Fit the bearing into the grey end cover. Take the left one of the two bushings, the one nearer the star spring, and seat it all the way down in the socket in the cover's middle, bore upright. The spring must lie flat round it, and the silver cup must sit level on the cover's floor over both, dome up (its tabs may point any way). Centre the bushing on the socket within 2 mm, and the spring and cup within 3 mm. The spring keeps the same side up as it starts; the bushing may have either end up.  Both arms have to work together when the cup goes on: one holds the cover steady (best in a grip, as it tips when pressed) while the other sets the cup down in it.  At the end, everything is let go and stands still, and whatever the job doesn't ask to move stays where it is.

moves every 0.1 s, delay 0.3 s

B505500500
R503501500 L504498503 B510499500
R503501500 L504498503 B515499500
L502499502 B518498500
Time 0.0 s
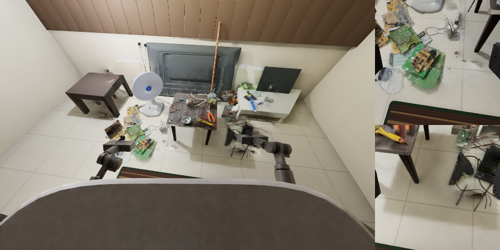C551 R604701389498570571600500502094e611655254 L391706380498565576600504500094e388657242 E500550

L502499501 B519498500
L503499501 B519498500
L502500501 B519498500
B519497500
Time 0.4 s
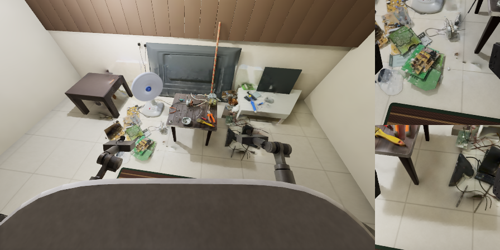C552 R605701385499570571600500501094e611655250 L392705378498565576600504499094e388657239 E500550

B519497500
B519497500
B519497500
B519497500
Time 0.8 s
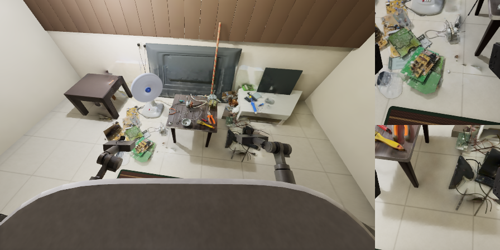C551 R605701390498570571600500502094e611655255 L391705381498565576600503500094e389657242 E500550

B519497500
B519498500
B519498500
B519498500
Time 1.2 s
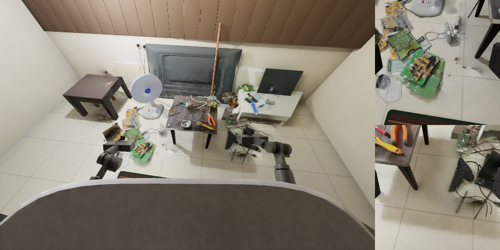C552 R609697386499570571600500501094e615651252 L396702379498565576600503500094e393654239 E500550

B519497500
B519497500
B519497500
B519497500
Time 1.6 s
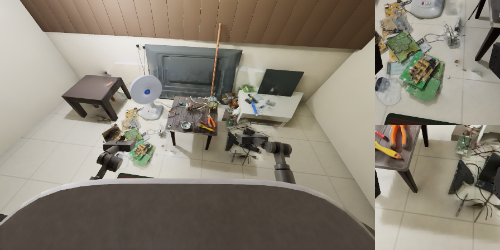C551 R604702388499570571600500501094e610656253 L390706381498565576600503500094e387658241 E500550

B518497500
B518497500
B518497500
B519498500
